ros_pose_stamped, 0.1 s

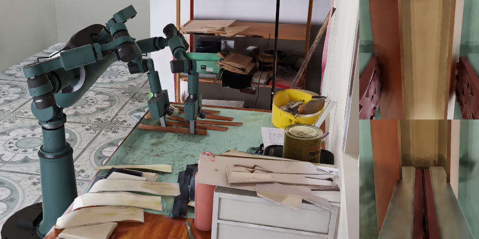R 328 28 16, 20 0 -98, 0 -100 0, 0. L 454 32 19, 1 0 -100, 1 -100 0, 28. Camera 905 -1932 891, -23 89 -38, 97 25 0
right_pose: {position: {x: 0.3278, y: 0.0283, z: 0.0156}, orientation: {x: -0.995, y: 0.000, z: -0.100, w: 0.001}}
right_gripper: {position: 0.0000}
left_pose: {position: {x: 0.4535, y: 0.0318, z: 0.0192}, orientation: {x: 1.000, y: 0.004, z: 0.005, w: 0.002}}
left_gripper: {position: 0.0279}

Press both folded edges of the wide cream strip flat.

right_pose: {position: {x: 0.3277, y: 0.0282, z: 0.0228}, orientation: {x: -0.995, y: -0.002, z: -0.100, w: -0.001}}
left_pose: {position: {x: 0.4531, y: 0.0332, z: 0.0192}, orientation: {x: 1.000, y: -0.001, z: 0.004, w: -0.003}}
left_gripper: {position: 0.0429}
